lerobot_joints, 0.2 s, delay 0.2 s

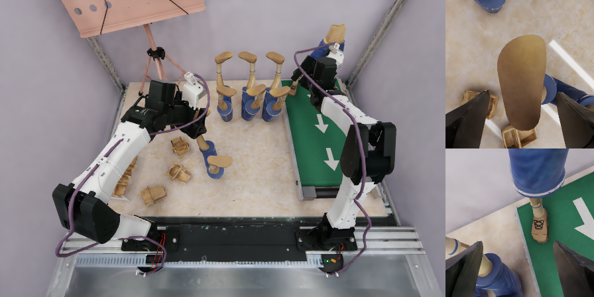R joints 3 111 86 7 9 29, 586 -283 204, 95 -10 -31, -23 -87 -43, 80. L joints -20 82 78 -38 20 15, 345 130 233, 53 -56 -64, -70 -71 3, 73. Camera -117 19 860, 50 3 -87, 0 -100 -4
{"right_j1.pos": 3.1, "right_j2.pos": 111.4, "right_j3.pos": 86.4, "right_j4.pos": 6.9, "right_j5.pos": 8.5, "right_j6.pos": 28.9, "right_grip.pos": 87, "left_j1.pos": -20.0, "left_j2.pos": 82.0, "left_j3.pos": 77.8, "left_j4.pos": -38.4, "left_j5.pos": 19.9, "left_j6.pos": 14.9, "left_grip.pos": 79}

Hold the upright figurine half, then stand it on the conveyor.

{"right_j1.pos": 3.1, "right_j2.pos": 111.4, "right_j3.pos": 86.4, "right_j4.pos": 6.9, "right_j5.pos": 8.5, "right_j6.pos": 28.9, "right_grip.pos": 87, "left_j1.pos": -20.6, "left_j2.pos": 82.0, "left_j3.pos": 77.2, "left_j4.pos": -37.2, "left_j5.pos": 18.2, "left_j6.pos": 15.1, "left_grip.pos": 80}
